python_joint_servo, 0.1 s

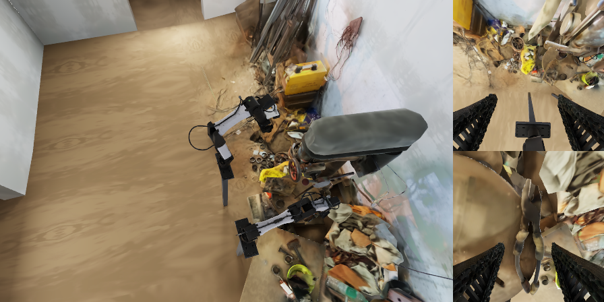R joints 5 171 132 -38 -4 -16, 560 -177 46, 21 9 -97, 37 -93 -1, 76. L joints 12 76 98 -84 6 9, 271 283 539, 47 0 -88, 2 -100 1, 94. Camera -166 -408 1599, 13 48 -87, 96 -27 0
right.servo_j([0.094, 2.987, 2.309, -0.662, -0.077, -0.282])
right.gripper.move(0.076)
left.servo_j([0.218, 1.332, 1.717, -1.473, 0.106, 0.164])
left.gripper.move(0.094)

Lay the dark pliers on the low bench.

right.servo_j([0.088, 2.982, 2.257, -0.615, -0.085, -0.305])
right.gripper.move(0.075)
